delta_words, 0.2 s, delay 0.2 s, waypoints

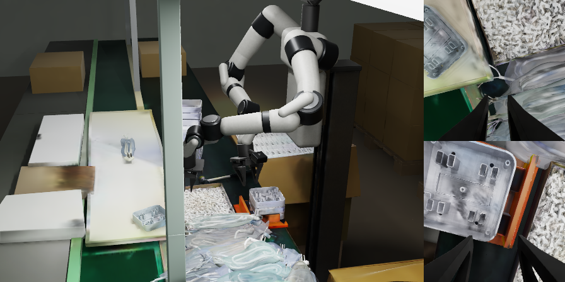R 132 825 1648, 13 95 -29, -90 -1 -44, 44. L -76 766 1486, 1 99 15, 100 0 -9, 19. Camera 944, 0 38 93, 100 0 0

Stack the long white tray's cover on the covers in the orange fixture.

R left 1 up 3 away 21 tipaway 1 ccw 8 open 1 L left 16 down 15 away 15 tipaway 3 ccw 7 open 1
